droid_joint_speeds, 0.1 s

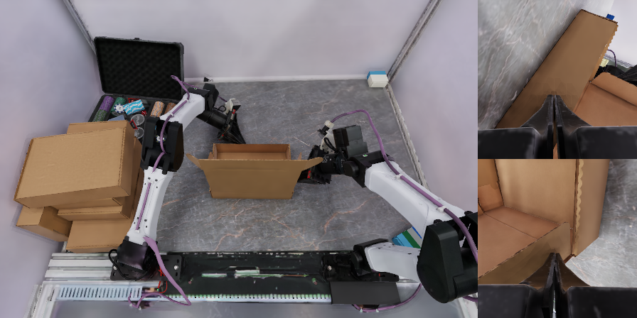R joints 14 73 42 -26 -29 32, 243 -140 111, 34 59 -73, -3 -77 -64, 0. L joints -17 155 131 -65 60 -10, 416 27 43, -23 -84 -49, 1 -51 86, 0. Camera -110 12 852, 49 3 -87, 1 -100 -3

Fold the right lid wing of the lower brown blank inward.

[0.00, 0.02, 0.02, -0.02, -0.01, 0.00, 1.00, 0.00, 0.00, 0.00, 0.00, 0.00, 0.00, 1.00]
